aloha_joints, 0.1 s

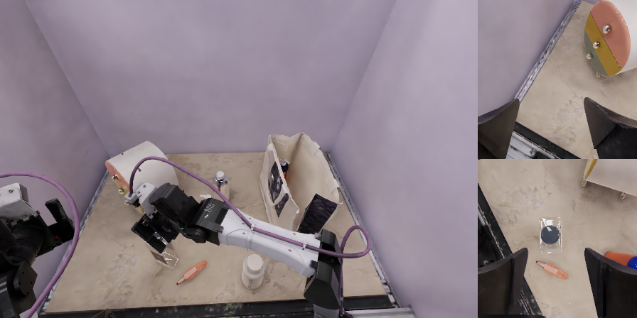R joints 65 107 106 -35 2 0, 226 165 247, 36 71 -60, 89 -45 1, 75. L joints 30 42 71 -54 2 1, 190 409 329, 80 43 -43, 47 -88 0, 87. Camera -86 -33 839, 70 -5 -71, -5 -100 2
[0.525, 0.725, 1.236, -0.941, 0.033, 0.010, 1.00, 1.135, 1.872, 1.852, -0.618, 0.037, 0.005, 0.87]

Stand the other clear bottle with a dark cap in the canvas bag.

[0.525, 0.725, 1.236, -0.941, 0.033, 0.010, 1.00, 1.137, 1.908, 1.830, -0.591, 0.015, -0.007, 0.87]
